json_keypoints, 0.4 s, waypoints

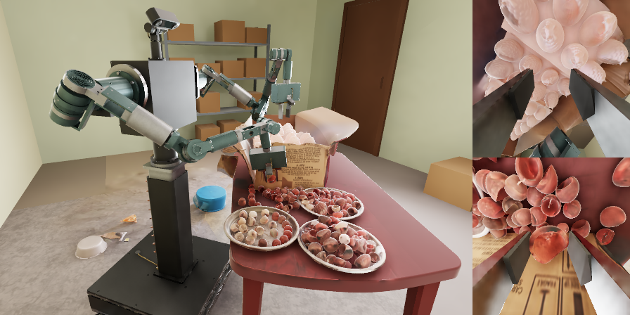R 450 145 84, 11 29 -95, -97 -18 -16, 41. L 450 374 327, 0 0 -100, -58 -82 0, 40. Camera 672 -925 578, -32 88 -34, 94 34 0
{"right": {"points": [436.8, 110.3, 197.9, 479.2, 150.8, 88.8, 420.1, 139.7, 78.8]}, "left": {"points": [450.6, 373.8, 446.5, 432.9, 349.2, 326.6, 467.6, 398.4, 326.5]}}

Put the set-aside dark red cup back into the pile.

{"right": {"points": [434.9, 113.8, 162.6, 475.1, 154.0, 53.1, 419.3, 143.0, 43.7]}, "left": {"points": [450.6, 373.6, 446.6, 433.0, 349.1, 326.7, 467.7, 398.2, 326.6]}}
